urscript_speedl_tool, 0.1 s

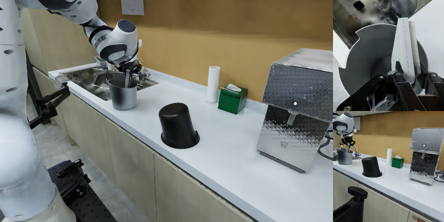R -207 320 998, -18 77 62, 98 15 9, 27. Camera 520, 0 48 88, 100 0 0

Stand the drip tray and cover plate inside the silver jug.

speedl(in_tool([-0.028, 0.025, 0.030, 0.07, 0.02, 0.06]), a=5)
rq_move(255)
